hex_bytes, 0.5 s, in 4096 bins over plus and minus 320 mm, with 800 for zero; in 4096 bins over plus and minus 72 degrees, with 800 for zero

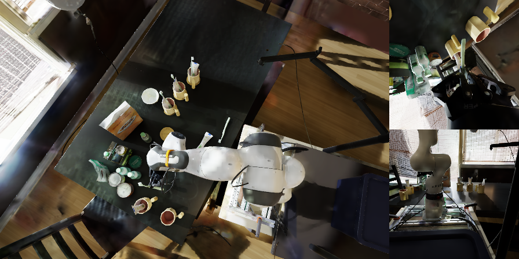R -225 1104 -28, -45 61 -65, 51 -43 -75, 11. Camera 1337, 0 97 24, 100 0 0

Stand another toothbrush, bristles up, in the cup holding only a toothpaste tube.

6A082BA007A476161BFFF
